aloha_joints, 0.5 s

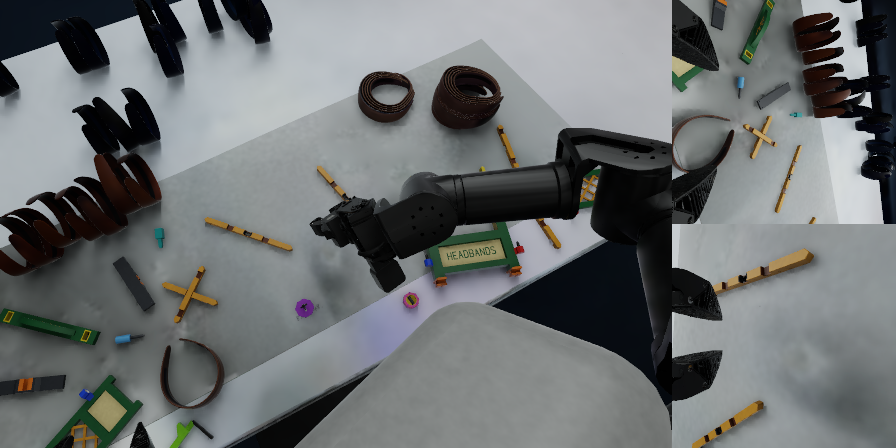R joints -59 -45 86 -107 73 -21 59, 481 -111 78, 54 9 -84, -17 98 -1, 30. L joints 57 8 49 -160 28 48 -33, 267 336 225, 78 -23 -59, -28 -96 0, 92. Camera 165 21 872, 34 -17 -93, -44 -90 0
[0.995, 0.138, 0.854, -2.792, 0.488, 0.839, -0.577, 1.00, -1.038, -0.785, 1.500, -1.862, 1.282, -0.366, 1.029, 0.33]

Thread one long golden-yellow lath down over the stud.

[0.995, 0.138, 0.854, -2.792, 0.488, 0.839, -0.577, 1.00, -1.080, -0.783, 1.491, -1.775, 1.265, -0.429, 0.951, 0.32]
